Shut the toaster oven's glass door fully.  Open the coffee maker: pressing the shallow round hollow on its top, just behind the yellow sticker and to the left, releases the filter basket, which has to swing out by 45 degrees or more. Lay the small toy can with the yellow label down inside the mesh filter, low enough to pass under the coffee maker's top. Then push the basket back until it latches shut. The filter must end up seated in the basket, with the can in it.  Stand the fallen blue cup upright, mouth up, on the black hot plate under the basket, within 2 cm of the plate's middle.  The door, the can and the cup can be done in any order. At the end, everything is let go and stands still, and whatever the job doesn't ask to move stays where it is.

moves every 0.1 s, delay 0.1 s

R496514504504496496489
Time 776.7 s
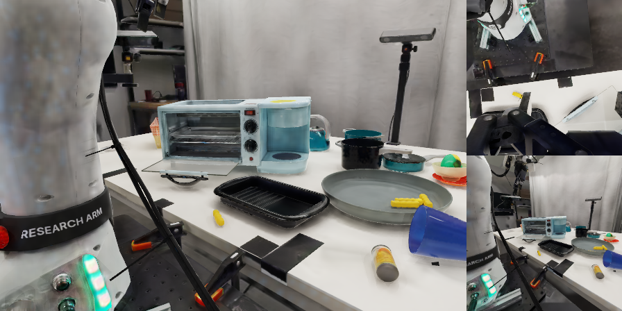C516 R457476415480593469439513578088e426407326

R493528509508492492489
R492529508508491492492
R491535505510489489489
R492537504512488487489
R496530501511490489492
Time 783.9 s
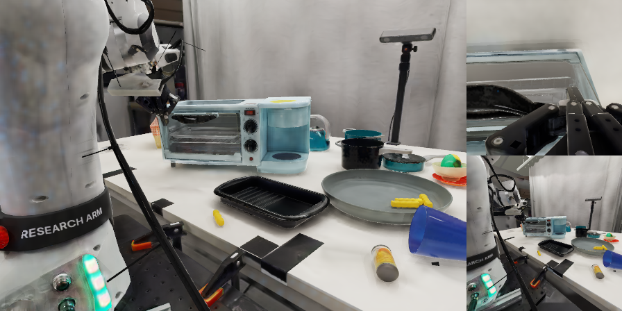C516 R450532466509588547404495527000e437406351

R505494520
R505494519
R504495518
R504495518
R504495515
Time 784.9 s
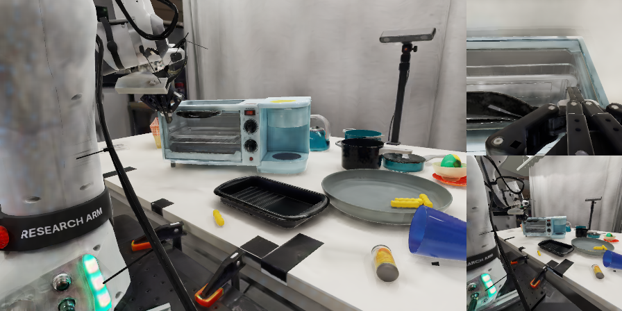C516 R451532472508588547403495525000e441406355

R503495508
R503495508
R503495508
R503495508
R503495508
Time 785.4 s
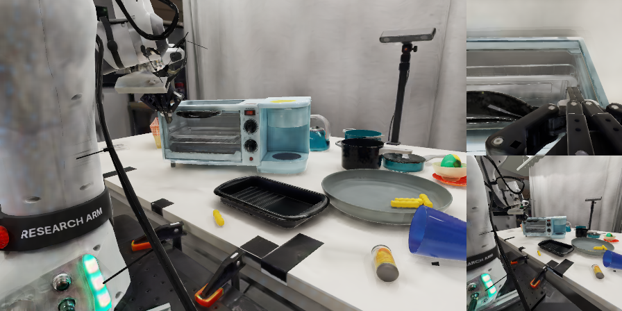C516 R451532472508588546403496525000e441406355

R503495508
R503495508
R503495508
R506482504499501500500
R503472500498501501500
R504449492496500501500
R513436488495499500500
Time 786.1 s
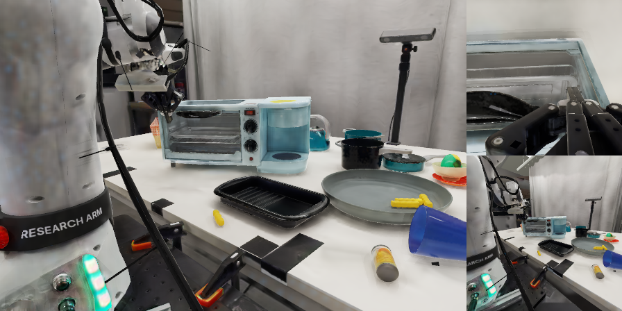C516 R452530471507590542404494528000e439406352

R521429485494498499500
R532445488494498499500
R539469490493498500500
R542489493492498502500
R531501495493498503500
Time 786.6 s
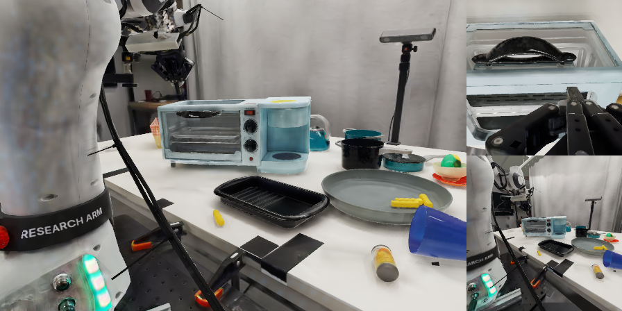C516 R464510470509593536404498529000e435405342

R532505499492498503500
R533506502492497503500
R539505504491497503500
R533504504492497502500
R535504504492497502500
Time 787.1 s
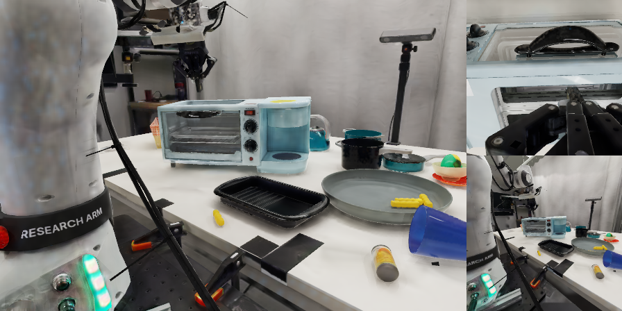C516 R479510470507595529405498530000e440405347

R536505505492497503500
R540504505491497503500
R532504504493497503500
R533504505492497503500
R534504506492496503500
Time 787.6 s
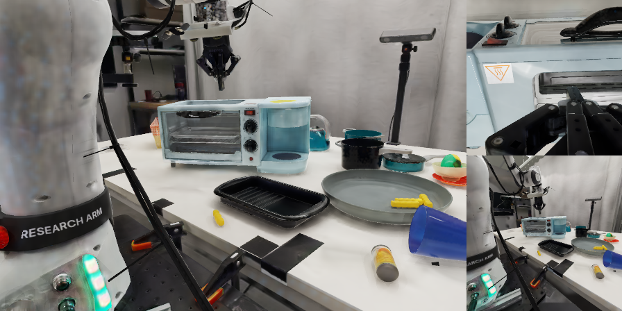C516 R494510472506597522405499531000e448406354

R539503506491496503500
R531504506493497502500
R533504507493497503500
R534505507492497503500
R538504507491496503500
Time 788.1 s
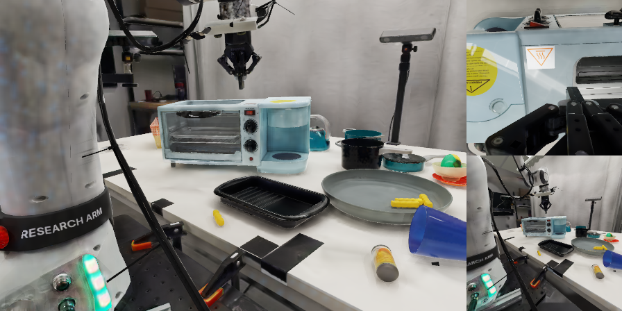C516 R509510473504599514405500531000e457409361

R531503507493496503500
R533504508493496503500
R534504508492496503500
R536504508492497503500
R529504508493497503500
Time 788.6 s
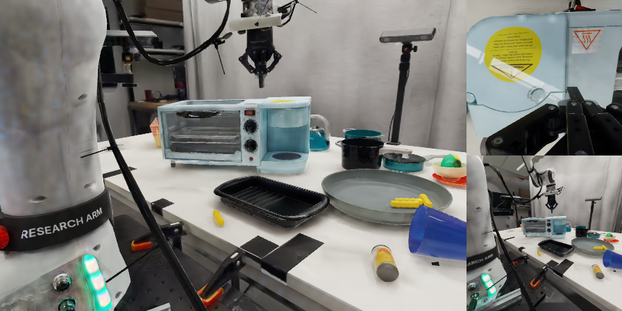C516 R524510475503600506405501531000e466414368

R522511508494496503500
R515516507495496503500
R510519506496496503500
R504519504496496503500
R499517502497496502500
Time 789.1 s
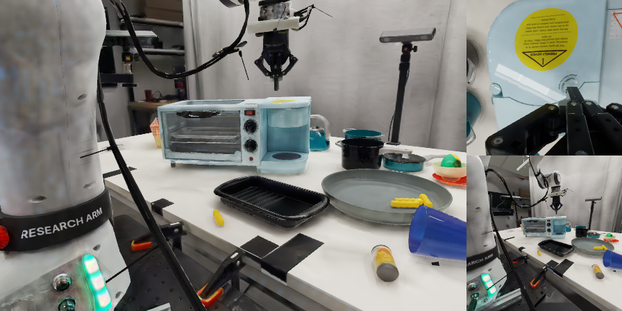C516 R533514477502600502405501531000e473420373

R495515501498496502500
R493513500498496502500
R493512500499496501500
R494512501499496501500
R494512501499496501500
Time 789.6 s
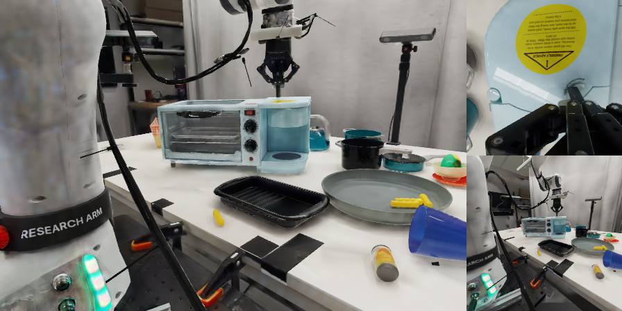C516 R534518476500600500405500531000e475422375

R494511502500496500500
R494508502500496500500
R494507502500496500500
R493507501500496500500
R493506501500496500500
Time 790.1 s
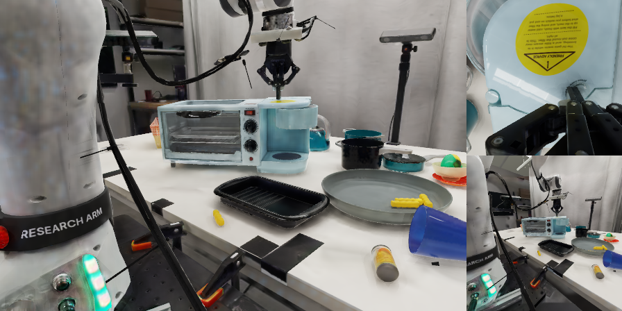C516 R534519477500600500405500531000e475422376

R493507501500496501500
R493507500500497501500
R494506500
R495504499
R495504499
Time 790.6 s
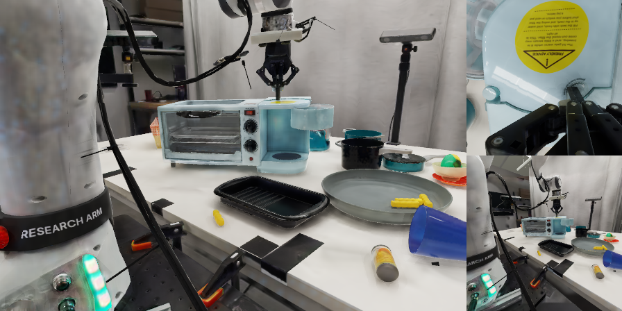C516 R534520477501600500404501528000e475422376

R495504499
R495504499
R495504499
R495504499
R495504499
R495504499
R495504499
R495504499
R496486490
R498468482
R500468467500501501514
R502471452499501501510
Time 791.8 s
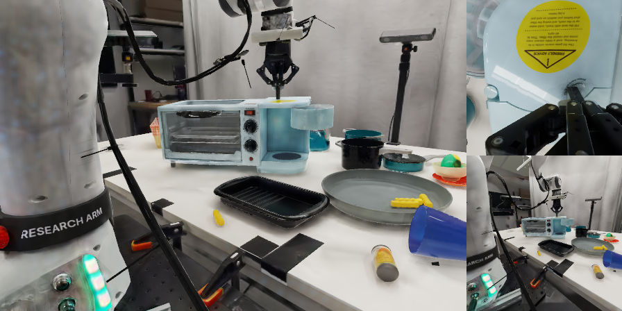C516 R534517476501600500404501527003e474421374

R502479443499501501506
R501486438499501502507
R500490439500501502509
R500492441501501501507
R498492455
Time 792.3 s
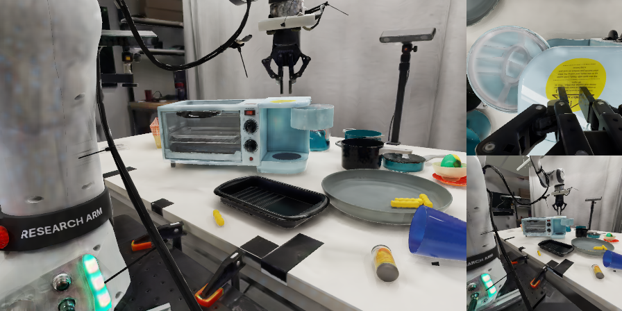C516 R537514457500600498404500527019e469414366

R498492456502501500509
R498493455502501500509
R500493450502501500506
R499492459
R499493458502501500507
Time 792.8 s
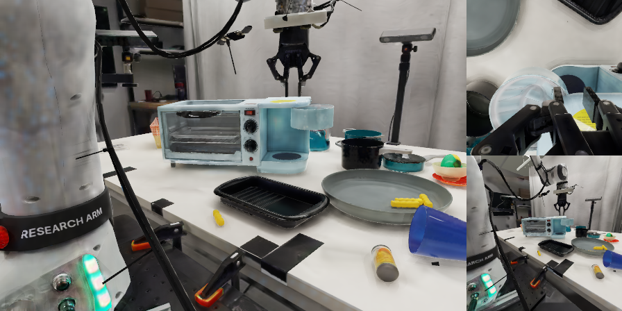C516 R539515442500600498404500528028e464410358

R499495457502500500507
R500497452
R500495462
R500497461
R500499460
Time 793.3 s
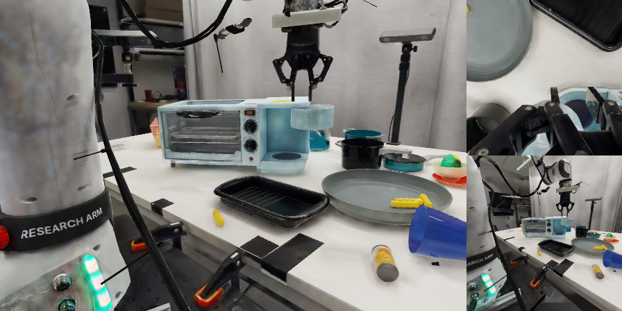C516 R541517428500600498404500527035e460408352

R501502455
R500500464
R500501463502501500506
R500502462502501499506
R501504457
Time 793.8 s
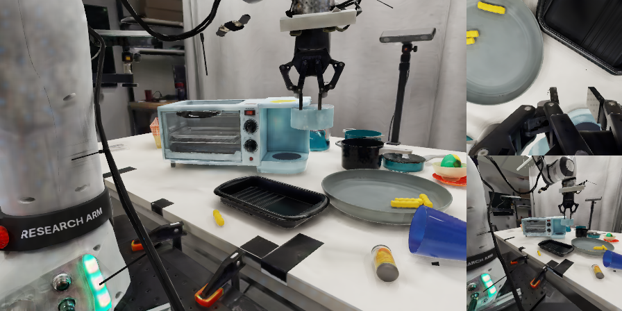C516 R542522414499600498404500527041e457406348

R500501466
R501502464
R502502463
R503504457
R502501466
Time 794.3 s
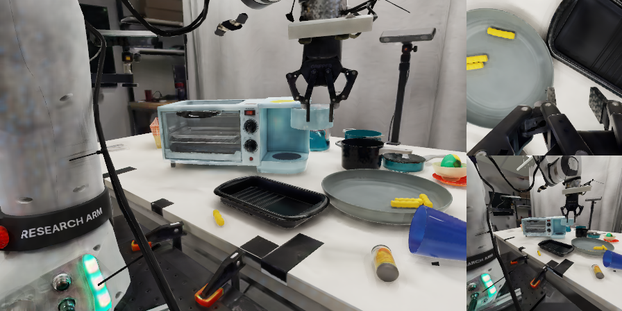C516 R544527400500600498404500527041e455406345

R502502464
R502502463
R503505458
R502501466
R503502465502501499506
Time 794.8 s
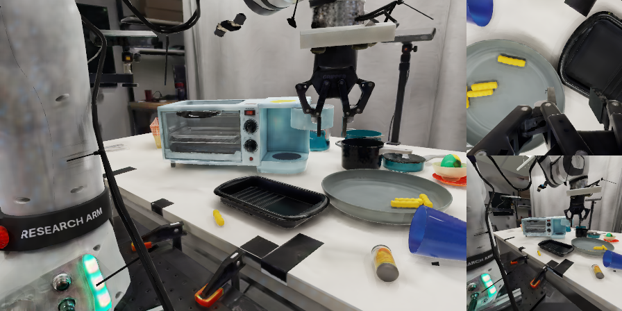C516 R546532386499600499404500527041e454405343

R504502464501501499506
R505504458501501499505
R504501467
R504502465
R505504463
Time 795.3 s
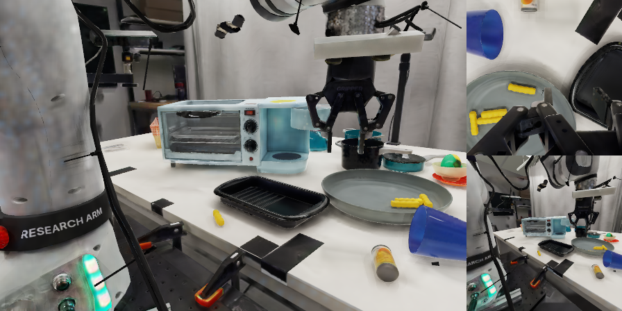C516 R547536374499600499404499528047e455405340

R506506458
R505503465
R506505464500500498505
R508506462500500498505
R509508459
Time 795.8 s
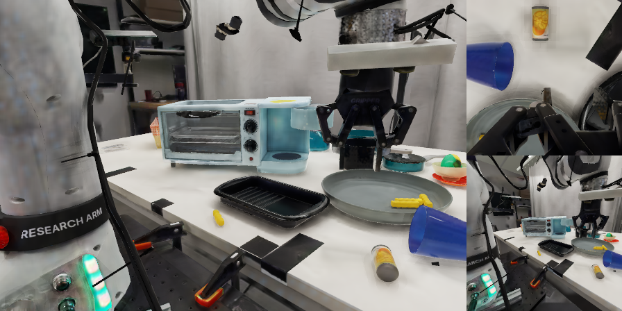C516 R548540361499600500404499528053e456405339

R508507465
R508506469
R507505474
R507504477
R507503478
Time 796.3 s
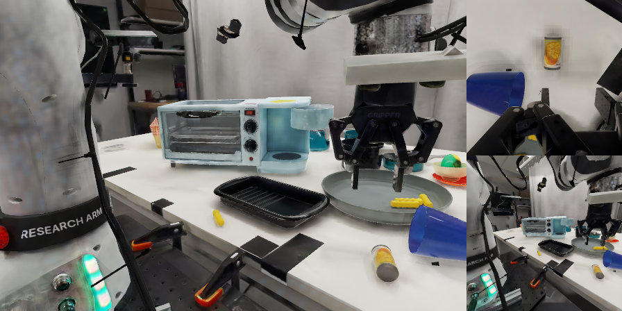C516 R550544349500600500404500528053e458406338

R507502481
R506501484
R506500486
R506500487
R506500488
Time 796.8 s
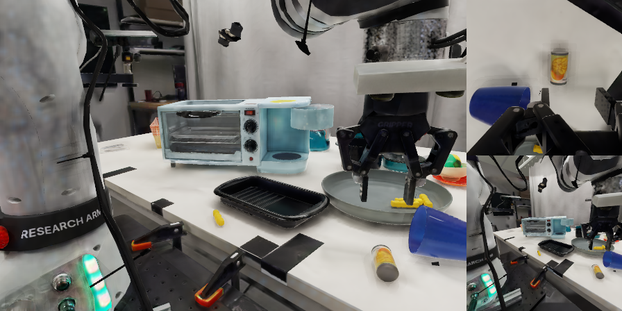C516 R550546344500600500404500528053e459406337

R506500488
R505499490
R505497493
R505496495
R505496497
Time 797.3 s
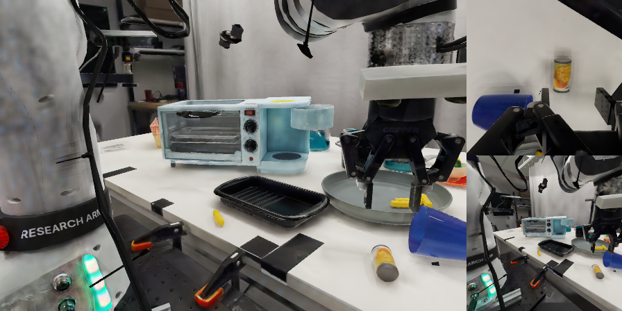C516 R550547342500600499404500528053e460406337

R505496497
R505496497
R504496497
R504496499
R503496501
R502497503
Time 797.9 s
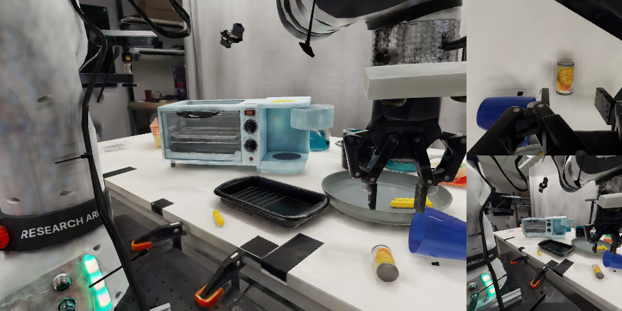C516 R552546340501600499404501528053e460406337

R500498503
R499499502
R498500501
hold
hold
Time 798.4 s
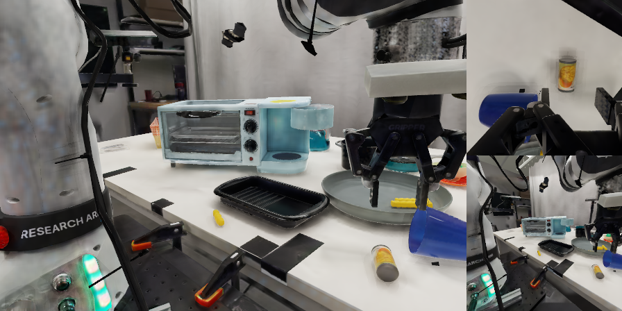C516 R552546341501600500404501528053e461406337

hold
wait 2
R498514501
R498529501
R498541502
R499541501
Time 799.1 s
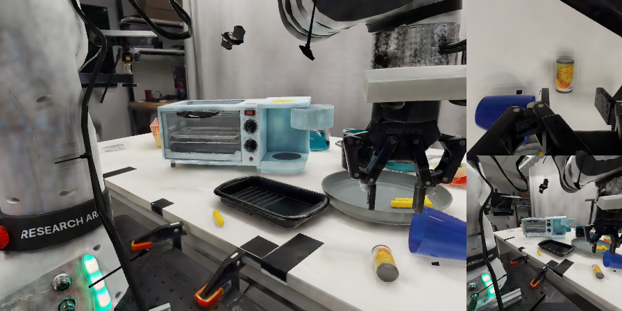C516 R551549341500600501404500529053e463407338

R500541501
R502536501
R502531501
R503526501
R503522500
